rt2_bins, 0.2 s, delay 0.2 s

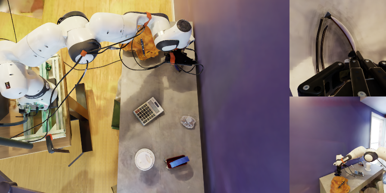R 757 76 20, 0 0 -100, -95 30 0, 5. Camera 475 -472 1192, 6 29 -95, 98 -18 0

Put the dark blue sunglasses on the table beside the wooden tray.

0 128 128 128 128 128 128 175
